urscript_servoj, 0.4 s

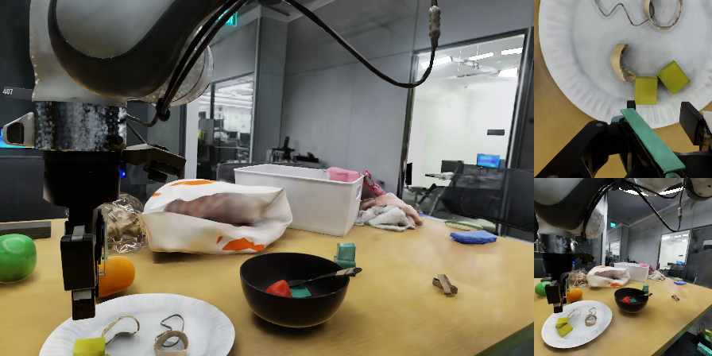R joints 21 10 12 -117 -5 126 -25, 479 316 80, -2 -1 -100, -88 48 2, 42. Camera 97 478 279, 62 -77 -13, -77 -63 6
servoj([0.3736, 0.1734, 0.2167, -2.0361, -0.0796, 2.1945, -0.4448])
rq_move(128)

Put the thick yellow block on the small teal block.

servoj([0.3813, 0.1932, 0.2166, -2.0327, -0.0989, 2.2295, -0.4449])
